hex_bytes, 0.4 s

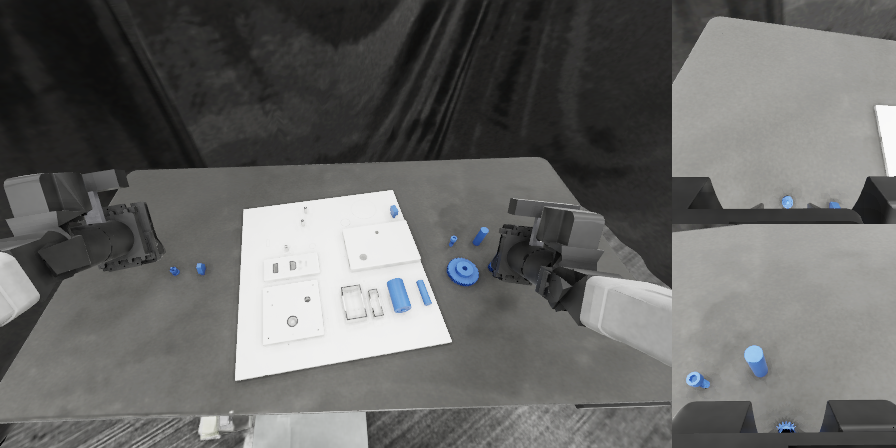R 322 520 286, 13 67 73, 99 -1 -17, 12. L -357 449 280, -16 70 69, 97 0 23, 38. Camera 544, -2 79 61, 100 2 0

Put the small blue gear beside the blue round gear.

8B17F976C81781C80F7548008008008008008007CE
